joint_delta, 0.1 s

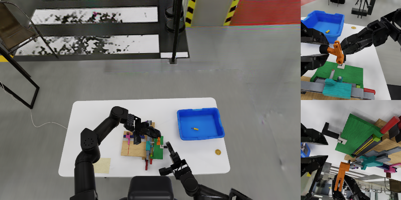R joints -7 -52 61 -123 63 42 17, 405 -122 84, 82 29 -49, 41 29 86, 27. L joints -76 20 -91 -47 -23 -59 -22, 452 -52 139, -14 -73 -67, -16 68 -72, 24. Camera 55 -30 1339, 49 2 -87, 1 -100 -2

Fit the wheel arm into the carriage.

R500500500500500500500501 L485482493516416494552476
